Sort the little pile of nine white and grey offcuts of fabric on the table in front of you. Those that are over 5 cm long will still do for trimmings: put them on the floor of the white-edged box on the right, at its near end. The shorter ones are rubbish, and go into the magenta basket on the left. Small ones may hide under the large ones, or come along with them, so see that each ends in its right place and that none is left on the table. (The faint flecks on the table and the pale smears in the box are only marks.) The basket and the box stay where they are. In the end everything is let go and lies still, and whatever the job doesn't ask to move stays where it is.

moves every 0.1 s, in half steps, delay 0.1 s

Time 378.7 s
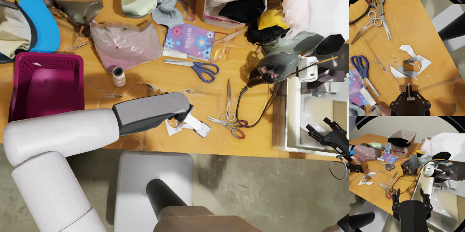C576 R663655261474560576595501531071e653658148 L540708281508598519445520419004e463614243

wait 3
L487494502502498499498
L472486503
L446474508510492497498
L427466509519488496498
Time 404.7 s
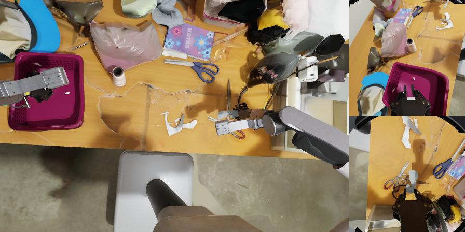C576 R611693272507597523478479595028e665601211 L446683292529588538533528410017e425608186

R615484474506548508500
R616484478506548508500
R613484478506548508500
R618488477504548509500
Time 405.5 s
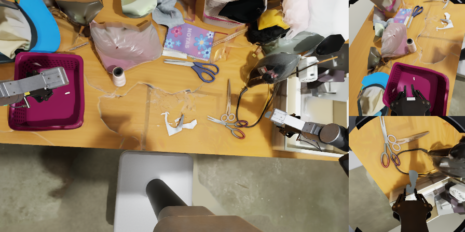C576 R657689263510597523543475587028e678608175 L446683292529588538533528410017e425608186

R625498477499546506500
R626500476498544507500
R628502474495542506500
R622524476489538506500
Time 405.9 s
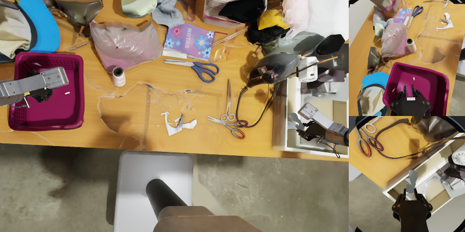C576 R681689258512598518569479570028e678610168 L446683292529588538533528410017e425608186

R616544478485534506500
R592566479481528504500
R570576480478524504500
R545578487484512502500
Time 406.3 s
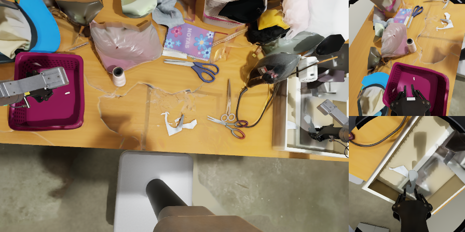C576 R701698254509599506584489553028e678609175 L446683292529588538533528410017e425608186

R536574488490506497500e496526538
R523558488495502496500e498530517
R512552486
R508532487497500500515
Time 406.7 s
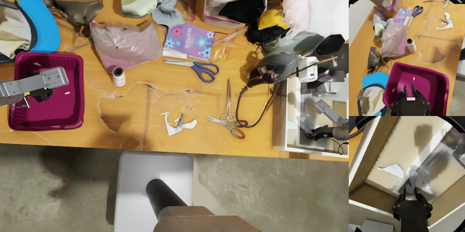C576 R707709254510600501586491550028e677611183 L446683292529588538533528410017e425608186

R504512495498500501515
R502502499500500500511
hold
hold
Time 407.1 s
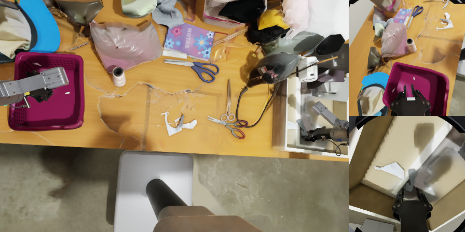C576 R707712253509600500586492550042e677612184 L446683292529588538533528410017e425608186

hold
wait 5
R500490500 L516502498
R500478500 L531504495
R498452504 L562508489498502501500
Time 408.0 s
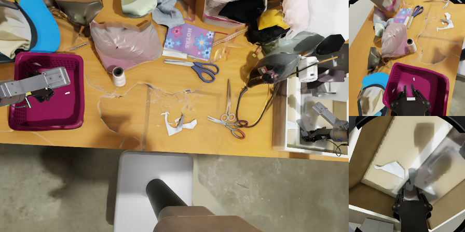C576 R707711252510599499586492550042e677612183 L448683292529588538533528410017e425608187

R499434506503500498500 L582512484497504502500
R499424508510500493500 L612514479492514506513
R498420507513500488500 L629516476487518510513
R496430505512500489500 L640516478486522511509
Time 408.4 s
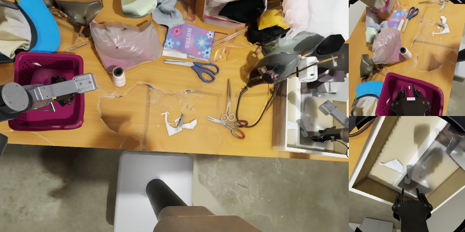C576 R708699252515599502586486550042e678610177 L464686288527590533529525408025e425609190

R495442506511500492500 L639514479484526512500
R496460505508500494500 L636520481485528514500
R497472502 L634524483486528515500
R498486501 L630532478486528518500e553534608
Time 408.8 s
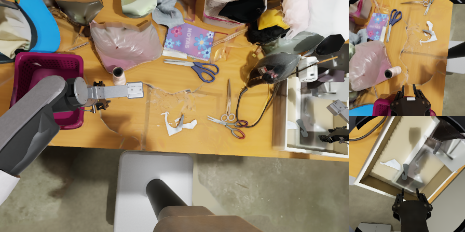C576 R708689252521598508585478549042e678609171 L490690284522596519511517402030e430612206

R500494503 L630534478486528518500e568536611
L634540475485526516500
L629542476487524520500
L620538480492522516500
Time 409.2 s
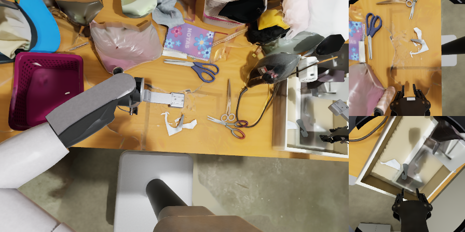C576 R708688252521598508584478549042e678609170 L515697280511599506492507401030e443617227

L611534482492520513500
L588528487496514511500
L574524489496510508500e577492547
L553518491496506505500e557486533
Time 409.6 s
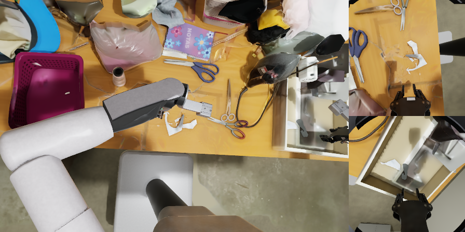C576 R708687253521598508585478549042e678609170 L535704276503600501481501402030e461619241

L534510499501504504500
L517504500
L507502500
hold
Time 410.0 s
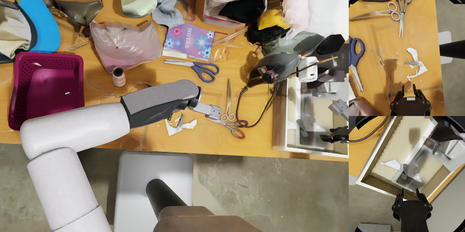C576 R708687253521598508585478549042e678609170 L541705276500600500479500402030e468618245

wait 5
L499506496
L498512497500496500500
L495522494498490501500
L495528494498486501500
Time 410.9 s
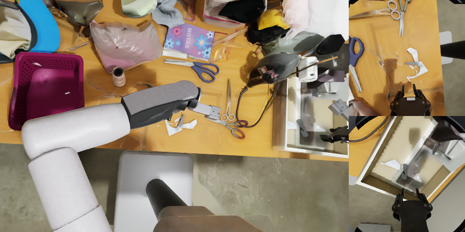C576 R708687253521598508585478549042e678609170 L541707276500600500480500402030e468619245

L497530492500486500500e502516499
L500528493500486500500e500516497
L495526496498490501500
L499526496497492500500
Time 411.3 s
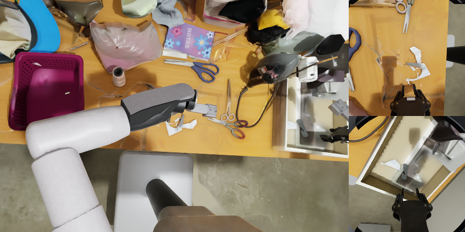C576 R708687253521598508585478549042e678609170 L540713275500600500490500400030e469623245

L499522498
L500520497
L502512499
L502508499
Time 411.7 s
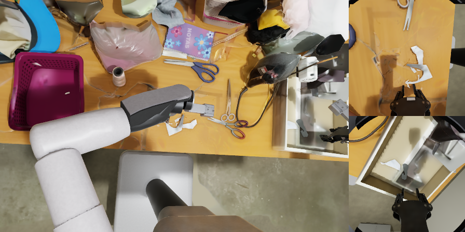C576 R708687253521598508585478549042e678609170 L540717274500600499493499400030e469626244

L501508502503500500486
L501510502503500500486
L500508497500500500475e502492503
L498504497498500501482e502488503
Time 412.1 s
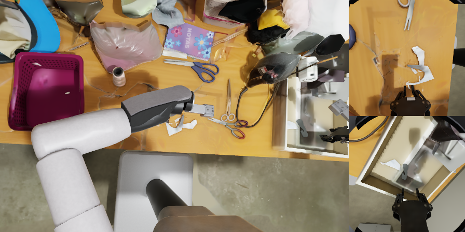C576 R708687253521598508585478549042e678609170 L540718275500600501493501400014e469627244

L496500498498500501491
L496500498498500501491
L496500498500500500491
L497498500
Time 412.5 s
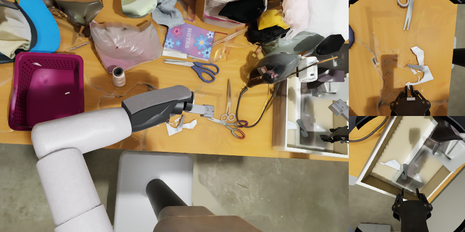C576 R708687253521598508585478549042e678609170 L540718274500600500493500400010e470625244

L497494500
L498478501
L500462503
L501450504
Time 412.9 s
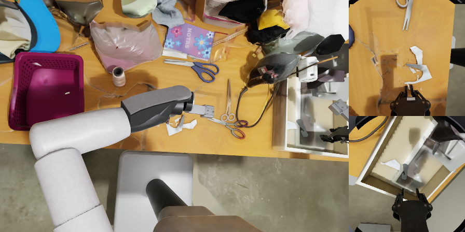C576 R708687253521598508585478549042e678609170 L540716274500600499493499400010e469624244

L501448504
L501460504
L499474506e501470504
L500486503e501478504
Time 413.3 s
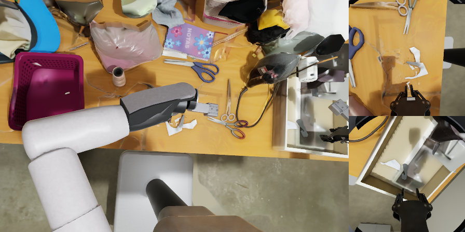C576 R708687253521598508585478549042e678609170 L540708273500600499493499400010e468619245

L498492507
L501498502
L501498502
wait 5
L487492502
L473486507499498498491
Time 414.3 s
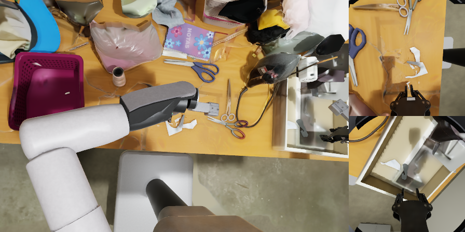C576 R708687253521598508585478549042e678609170 L539707274500600500493500400010e467617245

L445474513499494496491
L426466518500492493491
L401456524500488490491
L386450528500486487491
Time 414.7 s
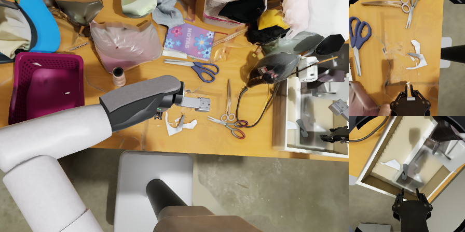C576 R708687253521598508585478549042e678609170 L529702276504600499496499400010e457613240

L377446529501482484491
L375446530502480483491
L373452530502478483491
L373456530502478483491
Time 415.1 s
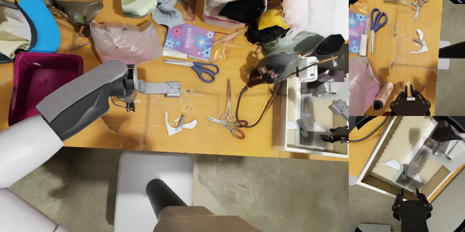C576 R708687253521598508585478549042e678609170 L506692281515599500506500400010e440607225

L371466531504478482491
L369472532504478482491
L365484530504478482491
L364492531504478482491
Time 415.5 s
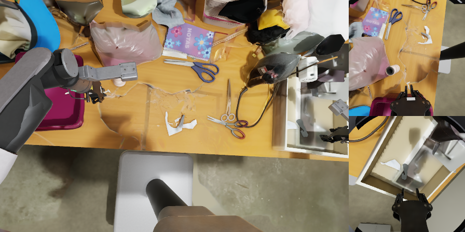C576 R708687253521598508585478549042e678609170 L481685287528596505519500402010e431607210

L360504529504480485491
L359512528502482486491
L380546522502484489491
L397578519501486492491
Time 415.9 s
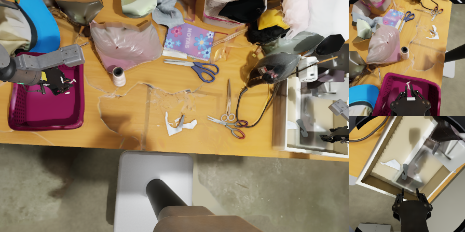C576 R708687253521598508585478549042e678609170 L456686294538592513530501405010e429608206

L441600504498494497491
L468606497
L492592493
L494578492
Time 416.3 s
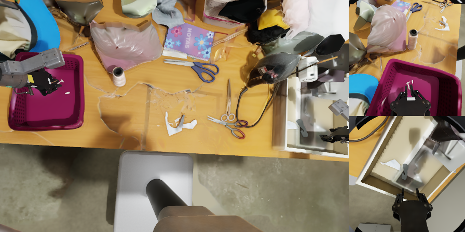C576 R708687253521598508585478549042e678609170 L445703296540590515534501406010e432613211

L495554494
L497540492
L498522497500498500515
L498510497500498500515
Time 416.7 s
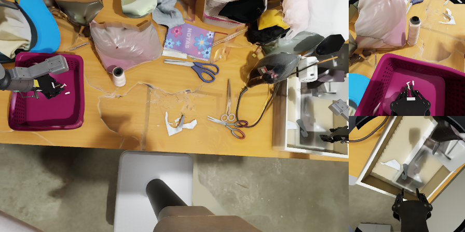C576 R708687253521598508585478549042e678609170 L445712296540591515534500406011e434616214

L498504497500500500513
L498502497
L498502497
L495502496
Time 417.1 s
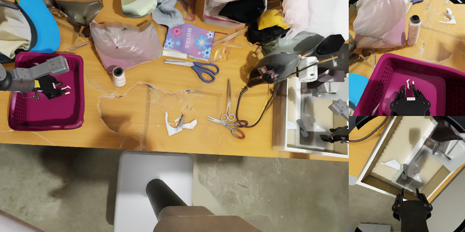C576 R708687253521598508585478549042e678609170 L445713296540590515534500406024e434617214

L496502498
hold
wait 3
R483502500 L499486498
R466502501 L500472500
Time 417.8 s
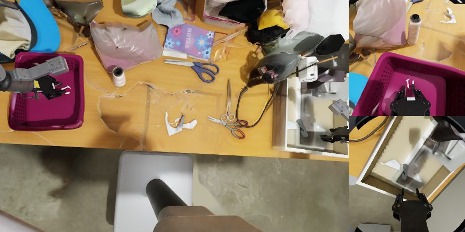C576 R707687253521598508585478549042e678609170 L445713295540591514534500406024e433616214

R434506502501494502500 L501438504505500504500
R415508503502490503500 L502416506511500504500
R391510501502480506494 L503402508523500508500
R378512501502472506494 L502402506532500513500
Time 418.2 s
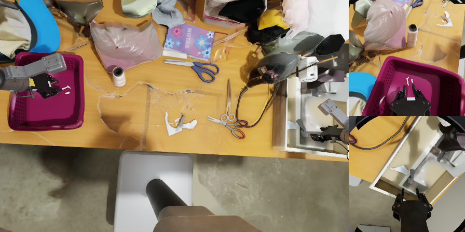C576 R693688254519598511582479552041e678609168 L444702295537591519534505406024e430612207

R373514500503464508500 L505414504530500510500
R374514502502462509500 L508426504525502506500
R378512501501460512500 L505448504516500505500
R377512502501458512500 L502462503510500503500
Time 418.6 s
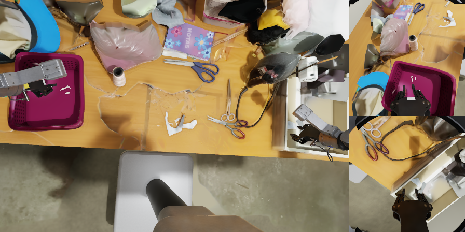C576 R669690255509598517568482571036e678609168 L444687296530589535533525409024e426609193

R381514501501456512500 L502480503
R381514501501454512500 L501490502
R386516500498456511500
R384518499497454512500
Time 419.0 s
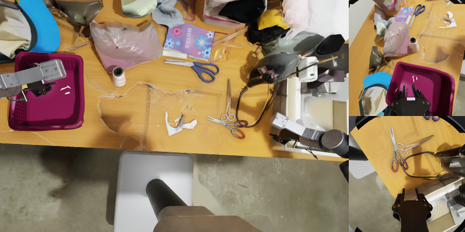C576 R645692256496598519545485588036e678609172 L445684296529588537532527409024e425608191

R384518499497452512500
R386520498496454511500
R386520498494454512500e489534566
R386522498494454512500e484542572
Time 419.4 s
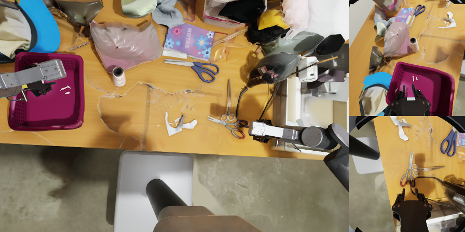C576 R623695257483597514515489598036e677610183 L445683296529588537532528410024e425608191

R385528496491454512500
R382526496491454512500
R384520504493456510500
R384522502492458509500
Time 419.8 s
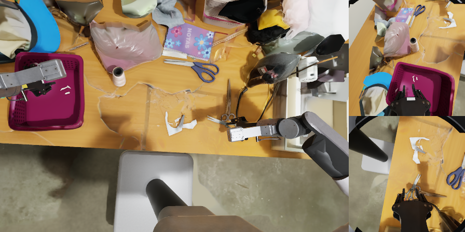C576 R600699257472596502483493598036e672617199 L445683296529588537532528410024e425608191

R381522501490460507500
R378522501490460507500
R384520502492464506500
R392520503494470505500
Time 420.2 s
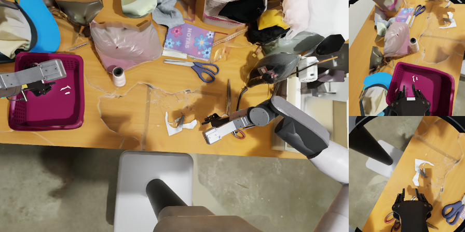C576 R576702258468594487457497590036e660622218 L445683296529588537532528410024e425608191

R410518502494478502500
R424516499496484501500
R446512498498488501500
R460508497498492501500
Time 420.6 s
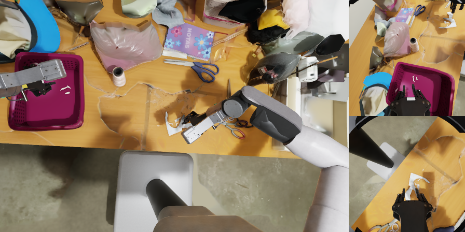C576 R559705259469593480444499583036e646626229 L445683296529588537532528410024e425608191

R482506499e480486517
R493504498e490484510
R505502504
hold
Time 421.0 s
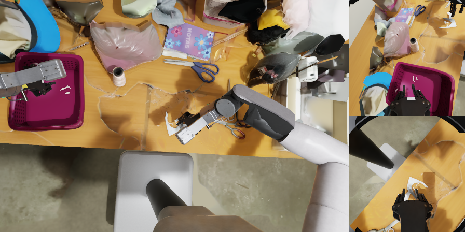C576 R556706258469593479442499582036e643625232 L445683296529588537532528410024e425608191

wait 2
R497508500
R495514496
R492526493
R491536492e484502509
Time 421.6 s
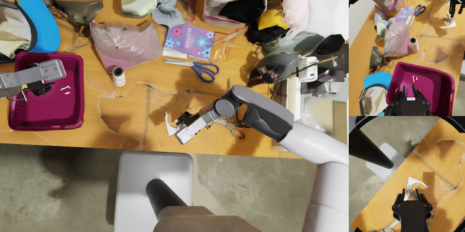C576 R555707259469593479442499582036e642625232 L445683296529588537532528410024e425608191

R494538492e484500509
R498532494498500497500
R499524498
R498522497
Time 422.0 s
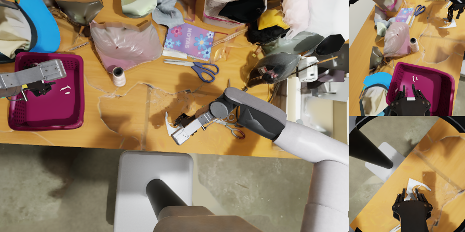C576 R554714258469593478442500582036e640626233 L445683296529588537532528410024e425608191

R499516496
R499512496
R499508498500498500495
R499506498500498500495e496490505
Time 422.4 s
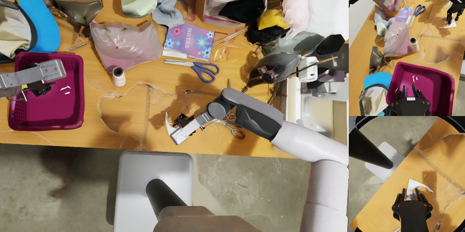C576 R554716258469593478442500582036e639627234 L445683296529588537532528410024e425608191

R499504496500500500484e498490504
R502502499502500499486
R500500497500500500491
R502500499500500500493
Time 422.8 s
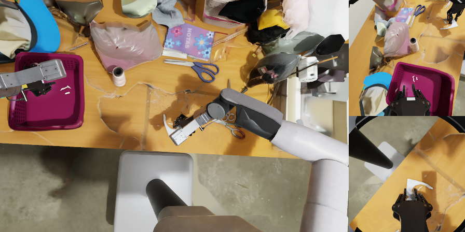C576 R554717257469593478442500582026e639626234 L445683296529588537532528410024e425608191

R502500499500500500493
R499500498500500500493
R499498498
R500494500
R500478500
R498462501
R498452504
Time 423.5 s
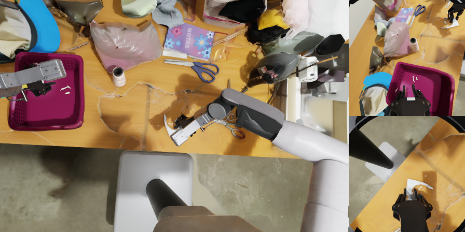C576 R554715257470593478442501582026e639625234 L445683296529588537532528410024e425608191

R498448504
R501462504
R500476503
R500490503e498480504
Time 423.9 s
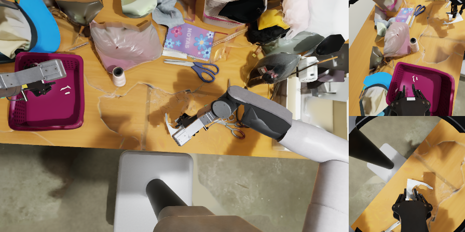C576 R554707257470593478442500582026e641621234 L445683296529588537532528410024e425608191

R498494501e496484505
hold
hold
hold
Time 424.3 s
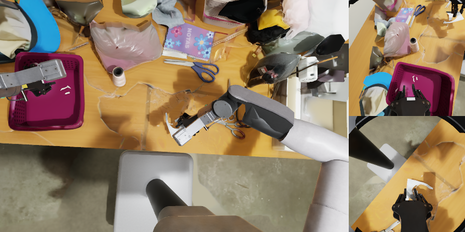C576 R554706257469593478442500582026e641619234 L445683296529588537532528410024e425608191

hold
R516492501500502500490
R530484500500506500490
R561476502500514500504
R581470502500518500500
R605466504501528502490
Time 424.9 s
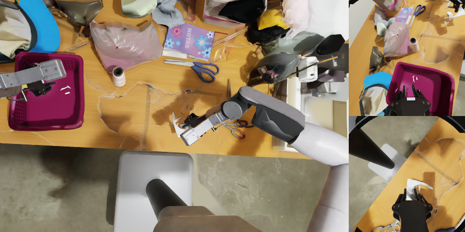C576 R562703257468593480447500585026e648617229 L445683296529588537532528410024e425608191

R620466503501534504490
R628472504501538504504
R628476504501540502500
R624478502501542502490
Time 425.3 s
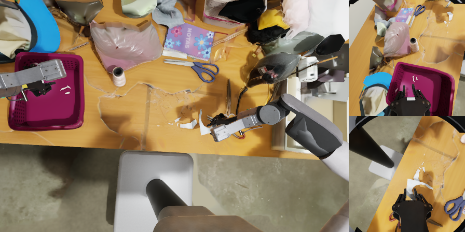C576 R585697257463592488468500595026e665613212 L445683296529588537532528410024e425608191

R622478504502544503490
R622480504502546503504
R622480504502546503500
R620480503504546502490
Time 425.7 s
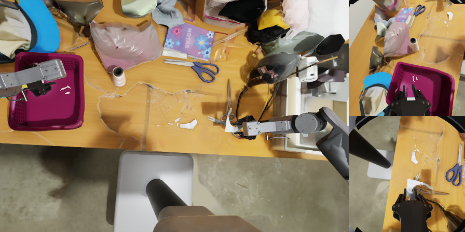C576 R609693257459591500498498600026e675611191 L445683296529588537532528410024e425608191

R620480503504548502490
R618482502503548500504
R620484503503548500500
R621486505504550502490
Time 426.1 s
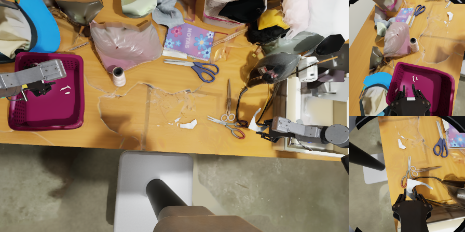C576 R632690258461591515530497595026e678609173 L445683296529588537532528410024e425608191

R622490504504550502490
R624494502503548500504
R624496502503548500500e495480464
R626496501503548500490e494478472
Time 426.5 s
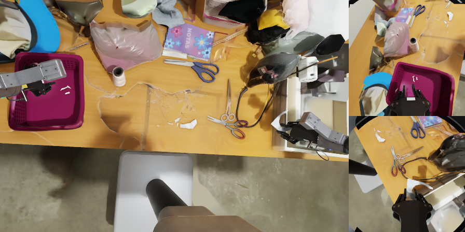C576 R656688259467590530560495580026e677609161 L445683296529588537532528410024e425608191

R627508490499546498490
R628506492500544500504
R628502497502544499500
R632502497502544499490
